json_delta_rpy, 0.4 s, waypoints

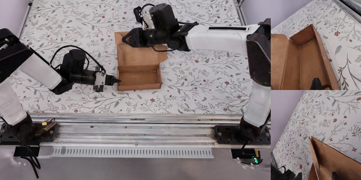R 338 35 151, 32 79 -53, 49 -62 -62, 39. L 202 74 64, 7 -93 -36, -87 11 -48, 0. Camera -179 13 750, 45 -1 -90, 1 -100 2

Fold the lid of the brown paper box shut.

{"left": {"position": {"x": 1.0, "y": 1.1, "z": -5.8}, "rotation": {"roll": 1.5, "pitch": 1.0, "yaw": 0.6}}}
